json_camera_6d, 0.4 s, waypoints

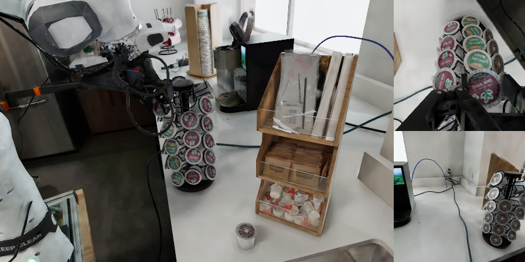R -97 -58 663, 25 64 73, -87 -18 46, 49. Camera 572, -9 -87 -48
{"arm": {"position": [-0.097, -0.058, 0.663], "rotation": [-0.423, 0.748, -0.511, -0.870, -0.178, 0.459], "gripper": 0.049}}

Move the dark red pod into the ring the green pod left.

{"arm": {"position": [-0.095, -0.056, 0.675], "rotation": [-0.435, 0.745, -0.506, -0.863, -0.184, 0.471], "gripper": 0.039}}
